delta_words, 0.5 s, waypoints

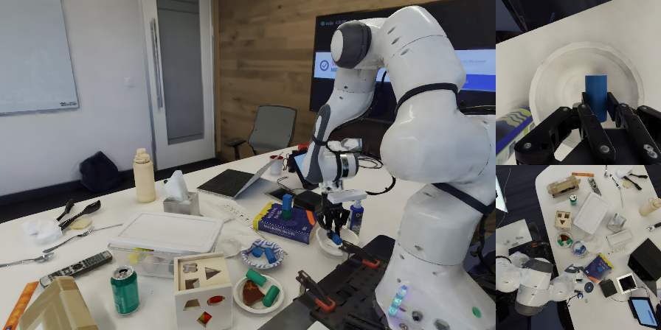R 333 594 901, 11 96 -25, -95 3 -31, 28. Camera 661, 1 34 94, 100 -2 0

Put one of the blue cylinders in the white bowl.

R left 2 down 25 away 3 tipleft 2 close 28
